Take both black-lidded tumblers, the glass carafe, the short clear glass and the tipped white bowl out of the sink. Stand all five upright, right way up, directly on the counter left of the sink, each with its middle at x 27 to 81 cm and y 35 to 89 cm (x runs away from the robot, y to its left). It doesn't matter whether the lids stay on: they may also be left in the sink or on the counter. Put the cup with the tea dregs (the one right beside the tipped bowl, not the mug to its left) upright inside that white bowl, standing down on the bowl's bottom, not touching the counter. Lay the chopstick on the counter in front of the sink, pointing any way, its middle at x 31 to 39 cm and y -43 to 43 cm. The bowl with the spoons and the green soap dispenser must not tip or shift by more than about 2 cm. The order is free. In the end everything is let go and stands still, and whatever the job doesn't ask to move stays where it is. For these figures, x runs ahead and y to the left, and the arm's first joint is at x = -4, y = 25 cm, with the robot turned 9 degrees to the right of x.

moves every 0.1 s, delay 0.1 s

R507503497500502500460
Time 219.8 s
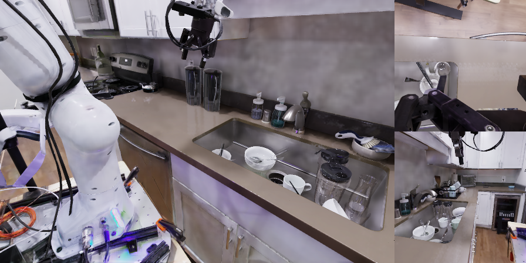C528 R496530437471596503427476565088e430461352

R514507494499504499460
R526513489499507498460
R536518486498509497464
R543521483497511496475
R546523482497512496485
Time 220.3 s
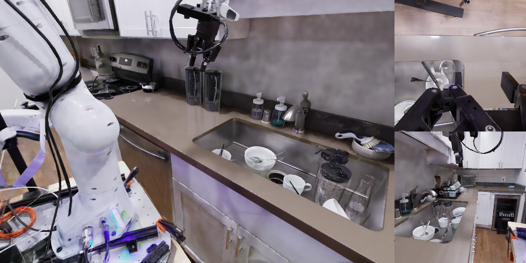C528 R502532434472596504431477568048e432461353

R546523482497513496495
R546522482497513496500
R545522482497513496500
R545521482496512495500
R545521482496512495500
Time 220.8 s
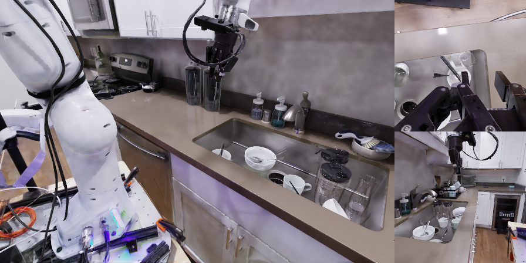C528 R519541427476597505442481579038e437462356

R546520482496512495500
R547520483496513496500
R548519483496513496500
R549519483496513496500
R549518483496512496500
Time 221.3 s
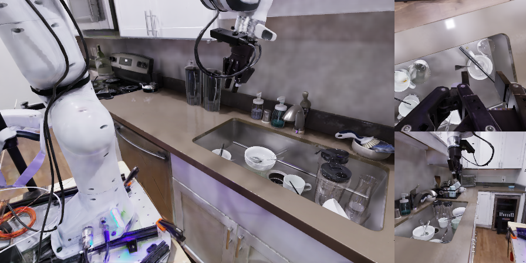C528 R534550420480598506453485587038e444462359

R550518483496512496500
R550518483496512496500
R550518483496512496500
R550519483496512496500
R551519483496512496500
